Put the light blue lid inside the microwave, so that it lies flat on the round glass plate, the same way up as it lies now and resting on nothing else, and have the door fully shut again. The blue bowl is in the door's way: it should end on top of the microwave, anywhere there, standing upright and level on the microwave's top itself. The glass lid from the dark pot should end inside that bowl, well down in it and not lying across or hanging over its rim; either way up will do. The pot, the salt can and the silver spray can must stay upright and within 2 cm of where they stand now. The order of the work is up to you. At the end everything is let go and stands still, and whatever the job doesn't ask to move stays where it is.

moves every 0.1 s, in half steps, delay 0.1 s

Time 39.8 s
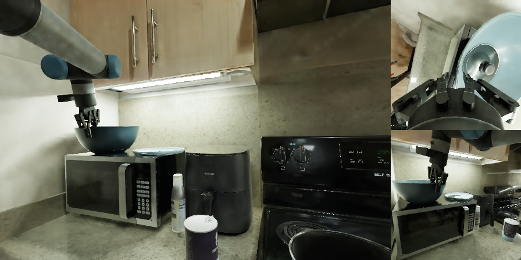C500 R396505451501597526506474596040

hold
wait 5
R499460489
R500420479
R501396456
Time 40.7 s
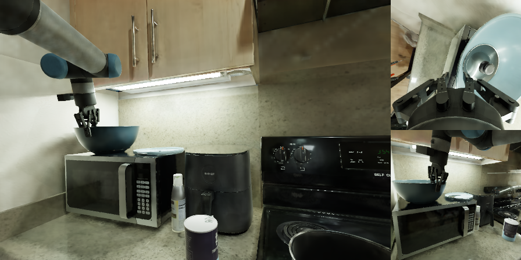C500 R396499449501597526506474596039

R502402443
R501440456
R501472480
hold
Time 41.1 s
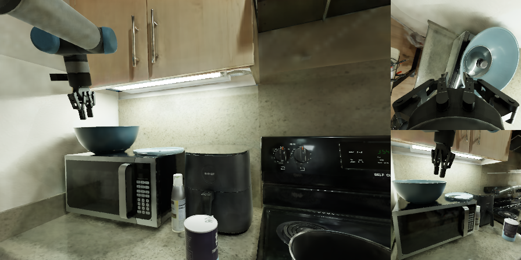C500 R396488442501597526506474596039

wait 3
R505502497
R522512490500506506500
R545526481499514513500
R567542468500520521500
R582554457502526525500
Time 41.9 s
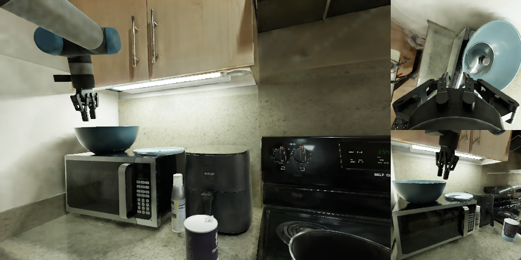C500 R403491439497597526514475596039

R590566445503530530500
R592572434505534534500
R588580423505534536500
R580582414508536536500
